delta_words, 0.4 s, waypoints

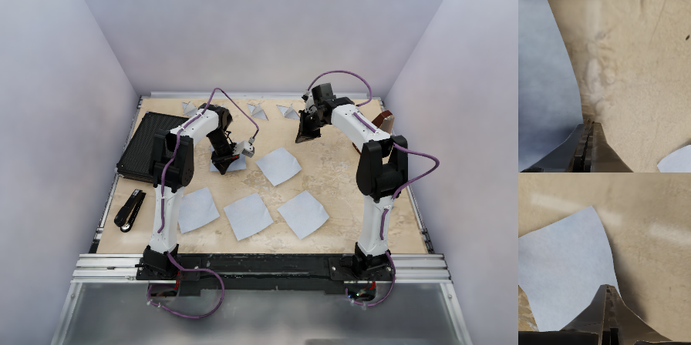R 150 768 562, -39 86 33, 92 37 12, 0. L -133 840 464, 30 89 -34, 0 -35 -94, 0. Camera 856, 0 88 48, 100 0 0

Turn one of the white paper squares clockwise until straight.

R right 0 tipaway 0 L left 18 up 2 away 19 tipaway 1 cw 5 tipleft 2
